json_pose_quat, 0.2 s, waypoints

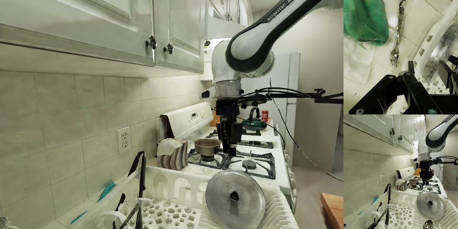R 445 0 195, -11 17 -98, -56 80 21, 40. Camera 362 529 401, 47 -87 -17, -88 -48 -2
{"arm": {"position": [0.445, 0.000, 0.195], "rotation": [0.026, 0.300, -0.948, -0.100], "gripper": 0.040}}

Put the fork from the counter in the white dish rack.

{"arm": {"position": [0.449, -0.043, 0.182], "rotation": [0.036, 0.265, -0.954, -0.138]}}
